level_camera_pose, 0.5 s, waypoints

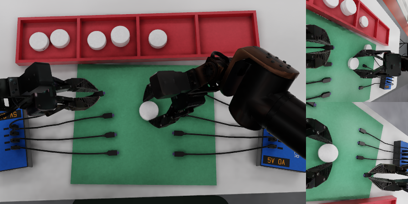R -3 821 158, -59 79 -16, -26 0 97, 48. L -138 792 193, 72 67 17, 23 0 -97, 12. Camera 842, 1 98 21, 100 -1 0
R499705290441579484474500597048 L465698298572567517523500403012

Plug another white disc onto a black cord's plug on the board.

R494699295439579492487500599034 L465698298573566518524501403000
